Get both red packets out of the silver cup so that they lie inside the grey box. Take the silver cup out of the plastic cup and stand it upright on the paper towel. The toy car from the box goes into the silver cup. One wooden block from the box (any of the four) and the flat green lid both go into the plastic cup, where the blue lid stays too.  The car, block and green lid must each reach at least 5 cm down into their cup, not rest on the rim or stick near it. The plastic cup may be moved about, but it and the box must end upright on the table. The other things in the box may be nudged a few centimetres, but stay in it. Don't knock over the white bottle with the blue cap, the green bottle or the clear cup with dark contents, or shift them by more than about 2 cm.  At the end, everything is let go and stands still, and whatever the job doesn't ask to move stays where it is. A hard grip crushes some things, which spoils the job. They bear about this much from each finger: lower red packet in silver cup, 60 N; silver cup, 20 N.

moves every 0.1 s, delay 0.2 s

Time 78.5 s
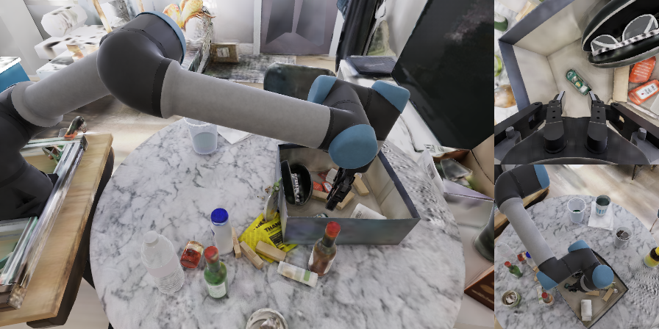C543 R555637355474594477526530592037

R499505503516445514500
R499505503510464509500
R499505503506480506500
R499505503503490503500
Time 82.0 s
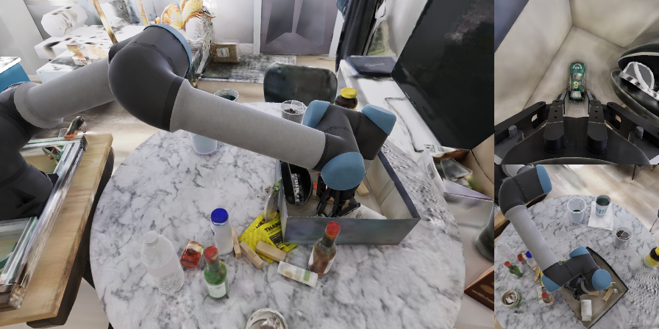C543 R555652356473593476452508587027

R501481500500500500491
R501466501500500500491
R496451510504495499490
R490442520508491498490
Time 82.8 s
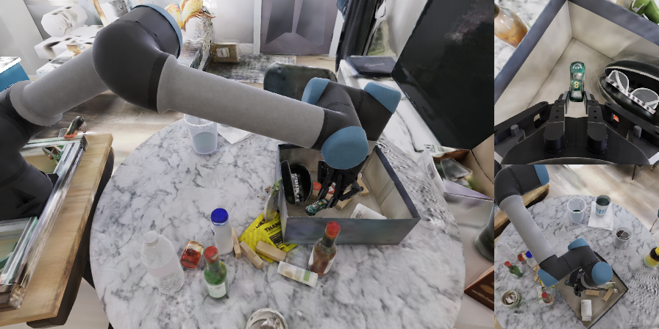C543 R553638360476595480447504584024

R471436551520477496490
R470436552520477496490
R470437553521476496490
R469437553521476496490
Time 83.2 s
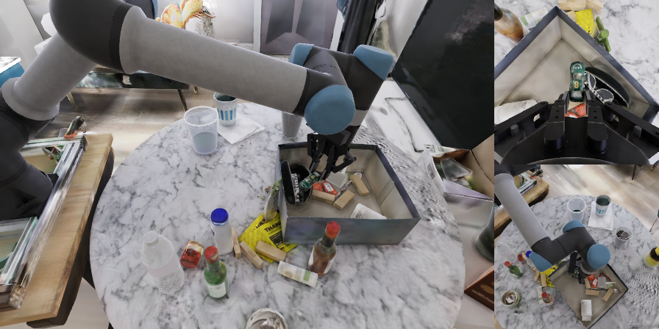C543 R547622371481598492432493573024

R476452540516482497490
R483468528511488498490
R490482516506493499490
R495492509503496500490
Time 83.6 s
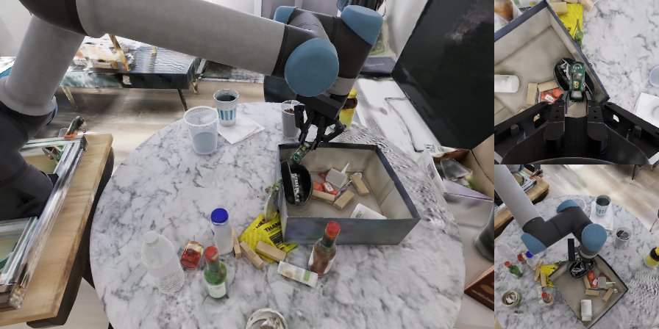C543 R539606384484599506419484556024

R497497504
R499499503
hold
hold
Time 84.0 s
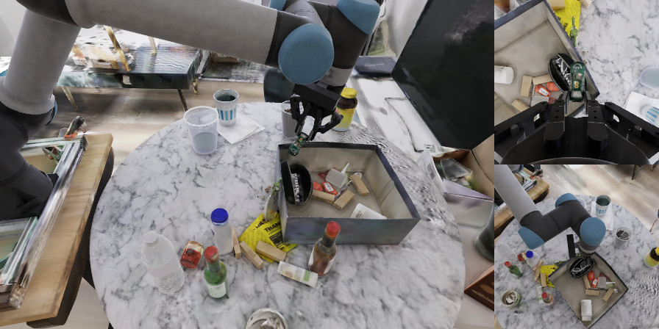C543 R538604385484598508417483553024

hold
hold
hold
hold
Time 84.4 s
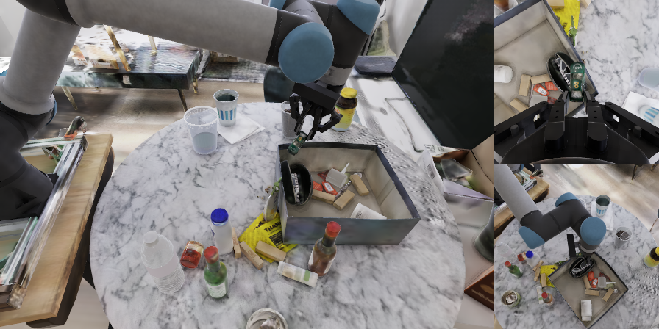C543 R538604386484598508417482552024

R500502499
R500502499
R500502499
R500502499
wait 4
R497502512502498499490
R489505545508491497490
R475509592516481494490
R454510644525470490490
R458507627522473491490
R465503597516479493490
R447501617521474491490
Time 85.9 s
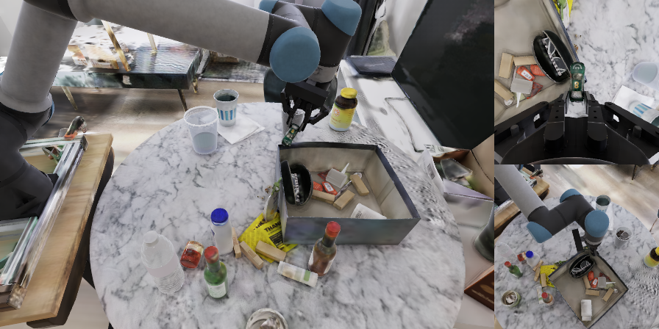C543 R531608408486597519409480536024

R421500644527466488490
R429498624524471489490
R443497594519477491490
R425494603522474490490
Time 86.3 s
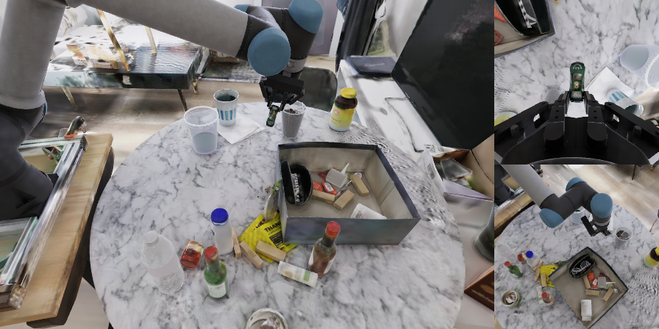C543 R520609432487594531403482515024

R407491611525470489490
R420491593521475491490
R413489590522474491490
R427489570518479493490
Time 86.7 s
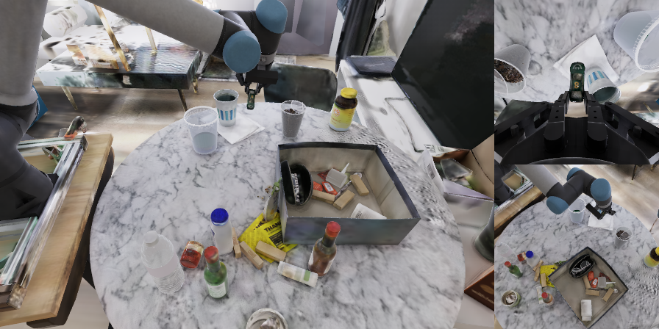C543 R499609461485587547401490487024

R447491549513485494490
R465492531508490496490
R481494517505495498490
R490495509502497499490
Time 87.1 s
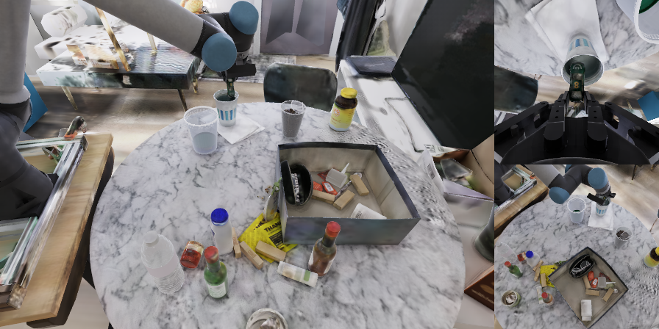C543 R484608475481581555404497472024

R495495505
R497495503
R498496502
R499497501
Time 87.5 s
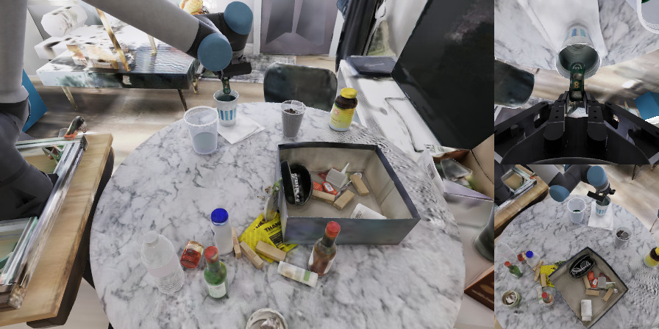C543 R481607478480580557405499469024

R500498500
hold
hold
hold
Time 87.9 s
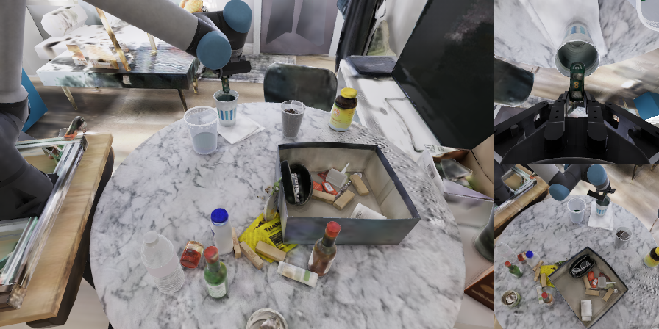C543 R481606478480580557405499468024

hold
R503525499
R503569498
R501591497
R500582496
R499560496
R499536497
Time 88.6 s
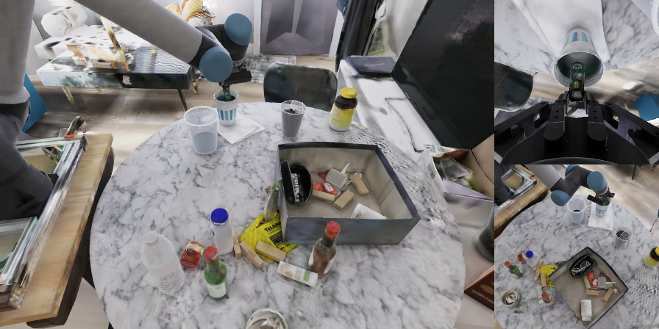C543 R481617479481580557405500468024

R499520497
R499512498
R500507498
R500503498
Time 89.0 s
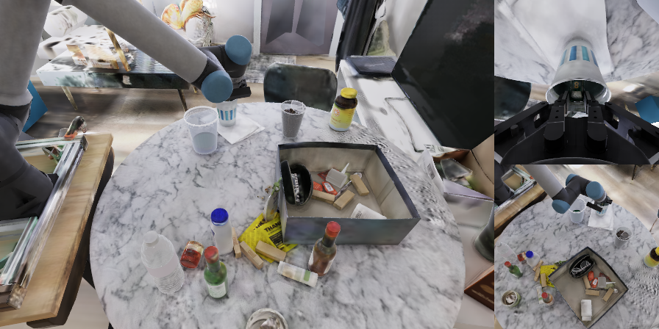C543 R481628478481580557405500468024

hold
hold
R500497500
R500497500
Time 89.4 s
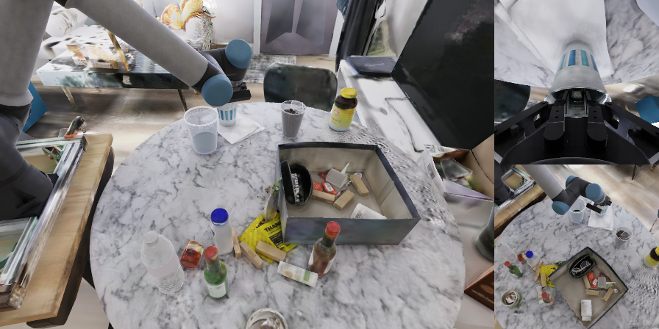C543 R481630478480580557405499468024

R500497501
R500497501
R501497501
R501498501
R501498501
hold
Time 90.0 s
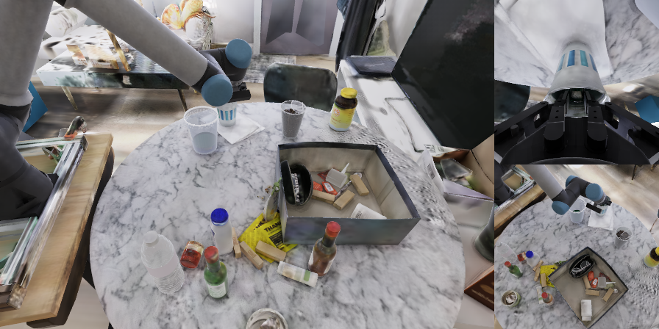C543 R481630477480580557405499468024

R500499501500500499514
R500499501500500499507
R500500501500500500507
R499500500500500500507
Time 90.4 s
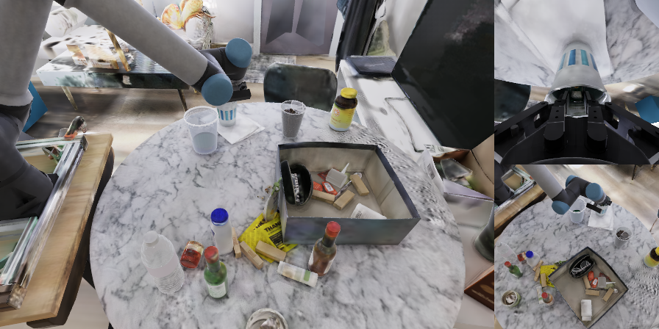C543 R481629478481580557405500468024

R499483500500500500505
R499465500
R497448498498500500540
R496437497496500499540
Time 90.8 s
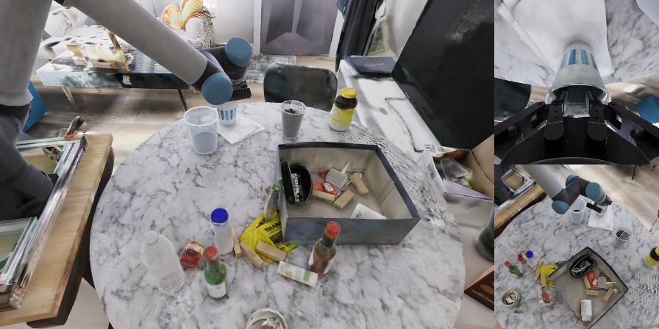C543 R481627478481580557405500468031

R491432492490500497540
R488430488485500495540
R484430485481500494540
R482430482478500493533
